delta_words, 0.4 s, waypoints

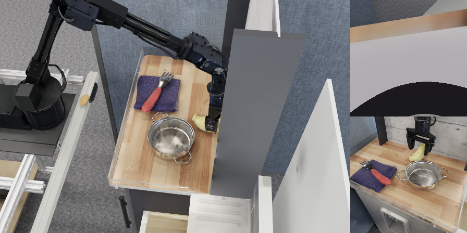R 84 668 530, 2 100 1, -26 1 -97, 54. Camera 711, 0 78 62, 100 0 0

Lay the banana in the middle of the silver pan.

R left 2 down 13 tipaway 0 close 42
